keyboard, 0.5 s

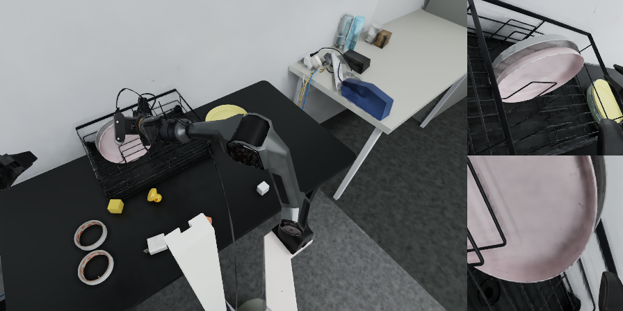R -302 585 604, -50 51 70, 3 -80 60, 16. L -476 478 358, 24 39 89, 72 -69 11, 23. Camera 802, 0 79 61, 100 0 0

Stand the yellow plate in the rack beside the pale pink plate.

R> d61 f8 w28 k13 e16 j6
